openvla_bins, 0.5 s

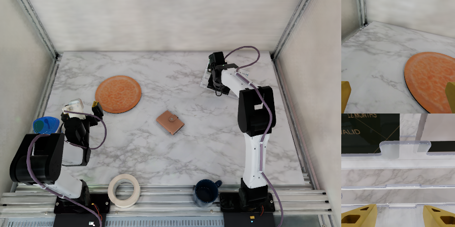R 230 -121 1124, 18 12 98, 91 36 -22, 44. L -359 -30 983, -19 -74 64, 97 -24 1, 93. Camera 944, 1 -51 -86

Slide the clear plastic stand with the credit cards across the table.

127 129 128 128 128 128 120 128 128 128 128 128 128 255
